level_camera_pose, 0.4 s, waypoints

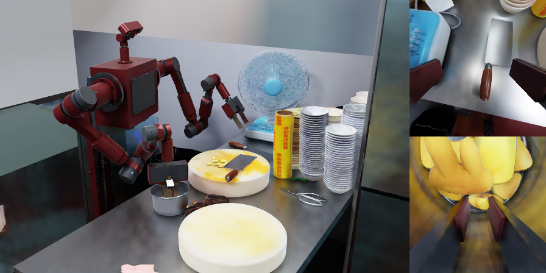R -150 838 1570, 0 100 0, -96 0 -28, 23. L 210 733 2216, 53 82 -21, -37 0 -93, 92. Camera 874, 0 34 94, 100 0 0
R463709642500600500404500472023 L553683804553582479463500407092

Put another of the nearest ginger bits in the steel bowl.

R463706642500600500404500471033
